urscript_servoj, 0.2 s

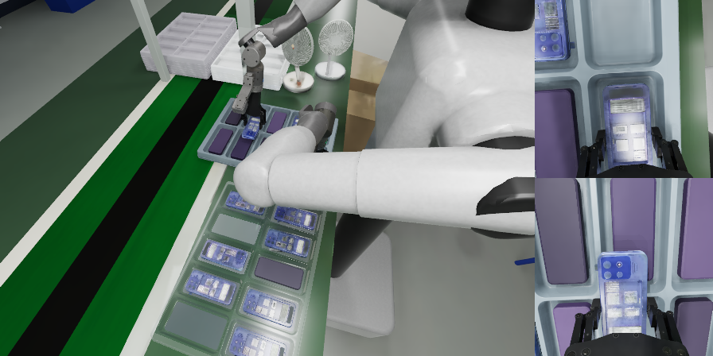R joints 87 48 -122 -78 35 20 47, 440 -261 62, 2 19 -98, 100 -6 0, 55. L joints -66 -6 112 -92 -87 54 21, 190 -172 31, -1 -30 -95, -100 4 0, 55. Camera 205 425 714, 15 -56 -81, -97 -25 0
servoj([1.5124, 0.8335, -2.1325, -1.3620, 0.6063, 0.3485, 0.8162]) # right
rq_move(62) # right
servoj([-1.1587, -0.1024, 1.9466, -1.5976, -1.5137, 0.9372, 0.3742]) # left
rq_move(62) # left

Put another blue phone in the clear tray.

rq_move(205) # right
servoj([-1.1663, -0.0902, 1.9257, -1.6191, -1.5423, 0.9535, 0.3926]) # left
rq_move(204) # left
